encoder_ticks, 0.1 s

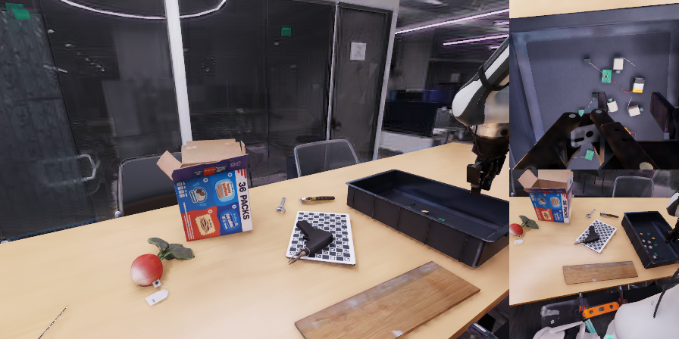R joints -18 9 -30 -128 0 140 -43, 367 -427 198, -2 -12 -99, 9 99 -12, 48. Camera 106 480 506, 83 -46 -32, -49 -87 -2
1842,2145,1707,597,2046,3643,1557,48

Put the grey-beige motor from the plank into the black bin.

1845,2156,1704,610,2045,3638,1561,48
